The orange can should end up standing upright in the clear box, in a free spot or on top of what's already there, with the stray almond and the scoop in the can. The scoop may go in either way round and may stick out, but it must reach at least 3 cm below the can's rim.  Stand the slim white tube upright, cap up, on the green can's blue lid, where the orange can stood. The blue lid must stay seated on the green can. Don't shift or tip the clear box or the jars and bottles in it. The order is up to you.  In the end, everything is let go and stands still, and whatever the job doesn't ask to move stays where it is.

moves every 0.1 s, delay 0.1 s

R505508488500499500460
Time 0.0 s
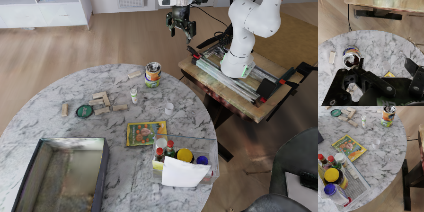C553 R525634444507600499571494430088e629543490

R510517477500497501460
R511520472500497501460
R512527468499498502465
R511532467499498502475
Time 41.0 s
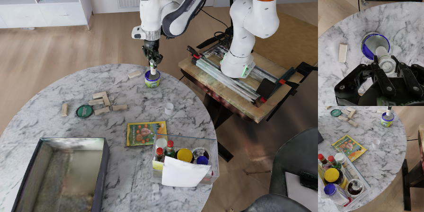C553 R492675447501600498565498424034e588542465

R496507504502503501490
R495508504502503500490
R495508503502503500490
R494506503501503500490
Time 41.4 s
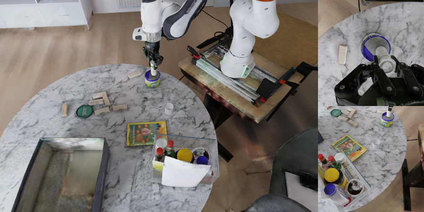C553 R493677448500600499565499424034e587542464

R494503502501503500490
R494501501501503500490
R494499501501503501490
R494499501501503501490
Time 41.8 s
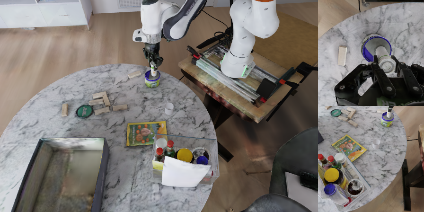C553 R493679448501600499565499424034e586543464

R494499501501503501490
R495499501
R496499501
R496499500
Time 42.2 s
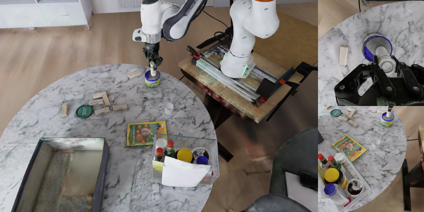C553 R492679448500600499564500423034e586543464

R497499500
R498500499
R499500500
hold
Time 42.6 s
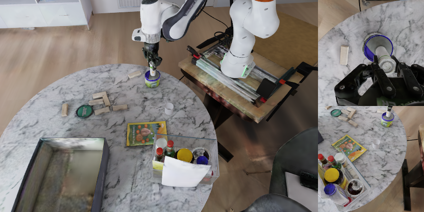C553 R492678448500600500563500422034e586543463

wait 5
R501502500
R501504500
R501504500
R500504500
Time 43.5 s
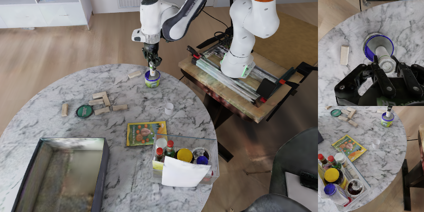C553 R491679449500600500563501422034e586543463

R500503500499500500528
R499502499499500500528
R499501499499500500528
R499501499499500500519
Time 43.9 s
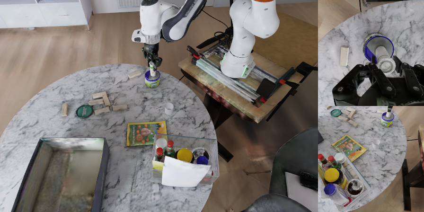C553 R492679449500600501563501422047e585543463

R500501499499500500510
hold
hold
hold
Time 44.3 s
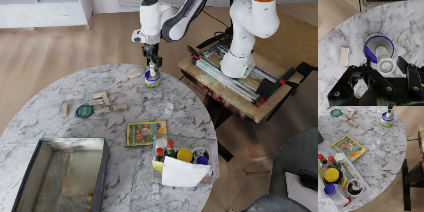C553 R492679449500600501563500422062e585543463

hold
hold
hold
hold
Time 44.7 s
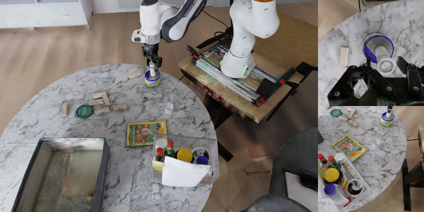C553 R492680448500600500562500422062e585543463

R500483500
R500466500
R504454495500501500500
R510446492501503499500
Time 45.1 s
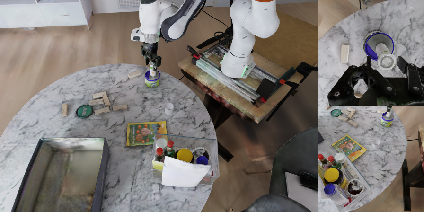C553 R490677448499600499563500422062e586543463

R519457481501506498500
R526470470502509498500
R531483462502510498500
R527492472503508498500
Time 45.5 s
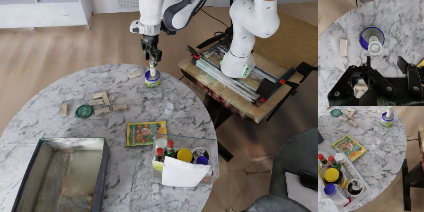C553 R491665441498600497560499420062e593541466

R529500474503508498500
R529505475503509498500
R531508470503510498500
R526506476503509499500
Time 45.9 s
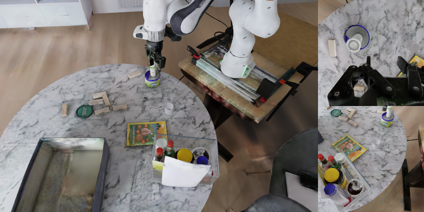C553 R497666430500600498554498416062e595540465

R524510475503509500500
R523514474502510501500
R523520471502510501500
R519518477502509501500
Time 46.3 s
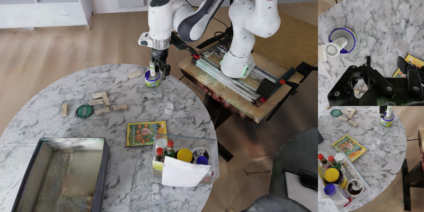C553 R503669420501600498548498412062e595541463

R518523477502509500464
R516526478502510500464
R516528478502510500468
R516528479502509500479
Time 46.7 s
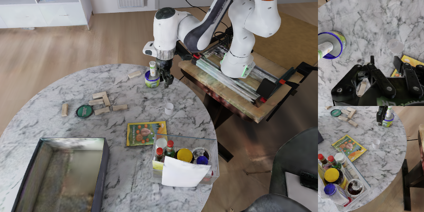C553 R507675413501600499542499409042e592541460

R513525483501508500489
R511522488501507501500
R509518492501507501500
R509514494501506500500
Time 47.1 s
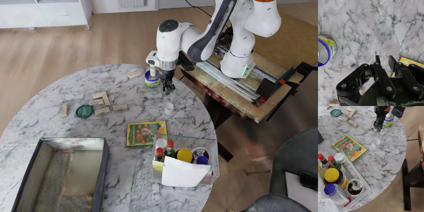C553 R510682407500600500538499407026e589543455

R508512495501506500500
R508510495500505500500
R508509495500505500500
R508509495500505500500
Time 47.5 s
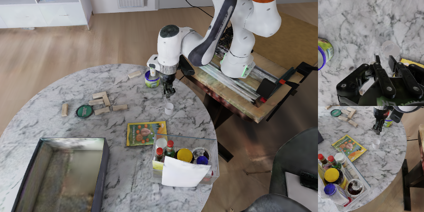C553 R510686406500600500535500406026e586544453

R508508495501505500500
R508506496501504500500
R507504497500503500500
R505502498500503501500
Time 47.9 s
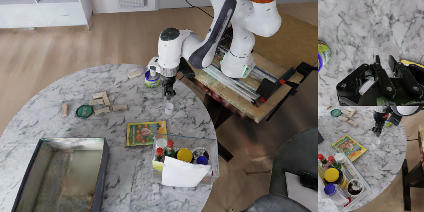C553 R511688405501600500533500406026e585545452

R505500499500503500500
R506500499501503500500
R506500499501503500500
R506500500
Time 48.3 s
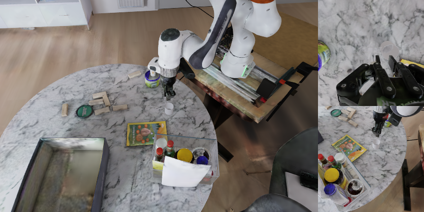C553 R511688404500600499532499405026e585545452

R505500501
R503499502
R501499502
R500498502
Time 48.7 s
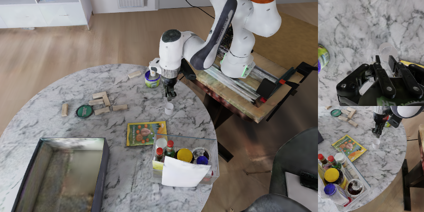C553 R512689404501600500530500405026e585545452

R500498502
R500498501
R501498501
R501498501
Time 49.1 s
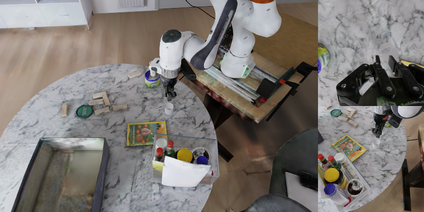C553 R512689404500600500531500405026e585545452

R501498501
hold
hold
hold
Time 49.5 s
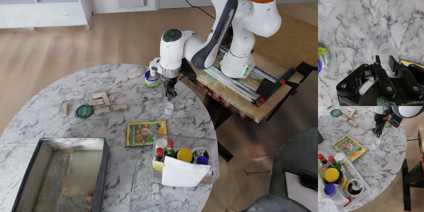C553 R513688404500600500531500405026e586545452

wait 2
R498514499
R497527498
R497534498
R496537497
R496533496
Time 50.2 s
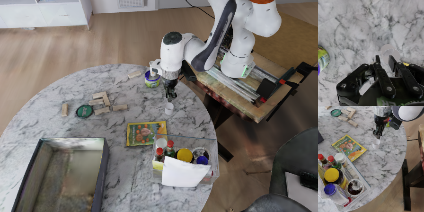C553 R513693405500600501531501405026e584546450

R496527495
R496518494
R495511494
R494507493
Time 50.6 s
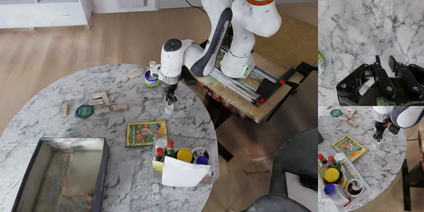C553 R513699406500600502531501405026e580549447

R494506493
R494506493498501500474
R494506493498501500474
R495505494499500499478
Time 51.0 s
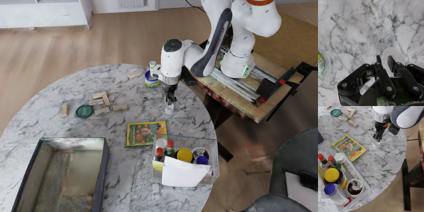C553 R513699405500600501530501405016e580549447

R496505496499500499489
R497503499
R499504501
R500503502
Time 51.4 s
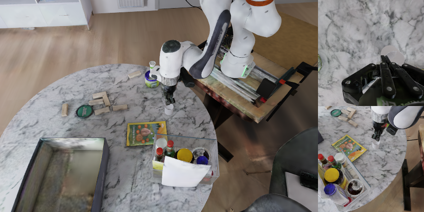C553 R512700403500600500529500404003e579550446

R501503503
R501503503
R502503503
R502503503
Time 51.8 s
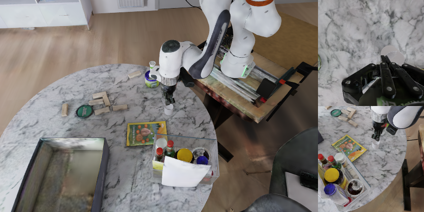C553 R512700403500600499530499405003e579550446

R503488500501497500497
R504473496502495500497
R511457482503490501497
R517443469504485502497
R525436457504483502497
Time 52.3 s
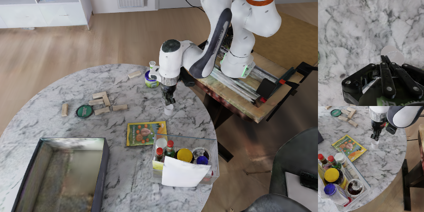C553 R512696400499600500536500407003e580549447

R529436452505483503497
R530441450505483503497
R529447451506484504497
R525455457506486504497
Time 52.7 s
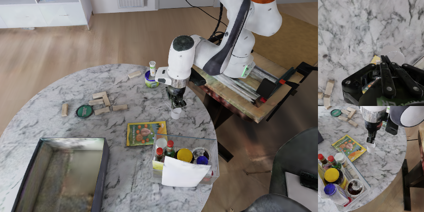C553 R519680382497600501554503416003e588545448

R521462463506489504497
R517467468505490503497
R510475482505494503497
R509476481505494503497
